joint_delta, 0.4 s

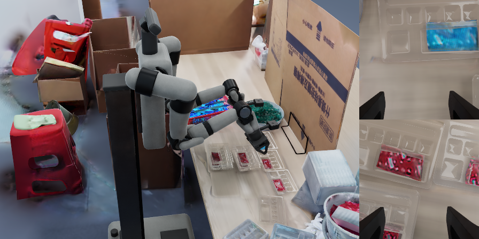R joints 14 -8 -19 -119 -26 85 -11, 504 -65 134, 44 8 -90, 18 -98 0, 51. L joints 12 -3 -6 -119 -22 82 -16, 511 164 111, 43 -2 -90, -5 -100 0, 51. Torso joints 709. Base. Camera -79 -1442 1283, 13 82 -56, 99 -15 0

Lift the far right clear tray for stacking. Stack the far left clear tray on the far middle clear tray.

R500500500500500500500501 L500500500500500500500501 B519497500
